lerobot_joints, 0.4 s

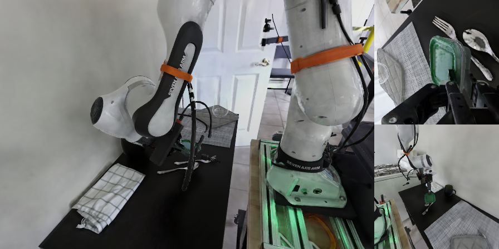R joints -5 19 21 -131 -36 109 73, 388 1 113, -36 -60 -72, 37 62 -69, 13. Camera 176 502 556, 28 -80 -54, -95 -30 -4
{"j1.pos": -4.6, "j2.pos": 19.2, "j3.pos": 21.1, "j4.pos": -130.6, "j5.pos": -36.5, "j6.pos": 108.6, "j7.pos": 72.8, "grip.pos": 16}

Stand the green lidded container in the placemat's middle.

{"j1.pos": -7.8, "j2.pos": 17.2, "j3.pos": 17.3, "j4.pos": -130.8, "j5.pos": -40.3, "j6.pos": 108.9, "j7.pos": 66.7, "grip.pos": 0}
